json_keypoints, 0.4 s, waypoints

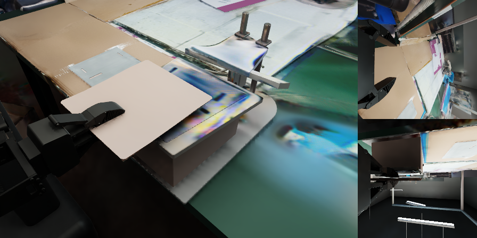R 158 -466 167, 100 -2 -1, 1 0 100, 3. L 370 435 211, 75 -31 -58, -40 -92 -2, 94. Camera -21 -803 501, 51 51 -69, 71 -71 0
{"right": {"points": [37.6, -463.0, 168.6, 157.4, -465.9, 155.3, 157.7, -466.0, 178.7]}, "left": {"points": [280.2, 472.1, 281.2, 347.4, 382.1, 210.1, 392.6, 487.2, 211.9]}}

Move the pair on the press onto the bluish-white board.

{"right": {"points": [97.4, -420.0, 223.4, 216.7, -407.3, 214.1, 216.6, -407.3, 234.1]}}
